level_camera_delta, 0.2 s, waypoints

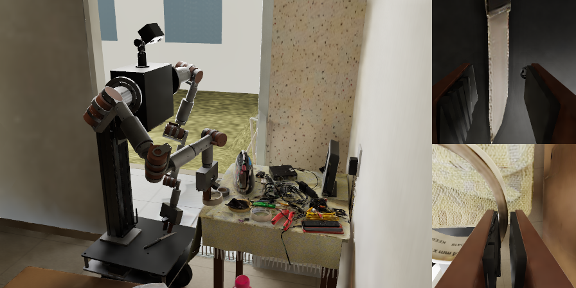R -38 795 1508, -1 100 -1, -36 -1 -93, 7. L -289 1265 1988, -24 94 -24, -71 -1 70, 32. Camera 876, 0 34 94, 100 0 0

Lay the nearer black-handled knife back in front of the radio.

R500500500500500500493 L500503500500499500498
